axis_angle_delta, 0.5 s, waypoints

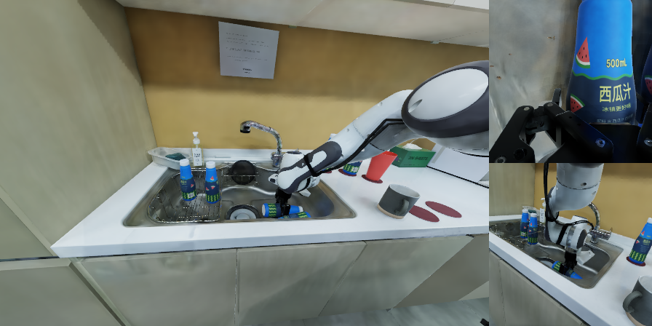R 655 100 -177, -2 4 -100, -100 2 2, 79. Camera 122 382 379, 89 -13 -43, -12 -99 5

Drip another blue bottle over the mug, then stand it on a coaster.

position: 0.4 -0.4 -0.1; rotation: 0.19 -0.54 0.82 2.2; gripper: 8.0
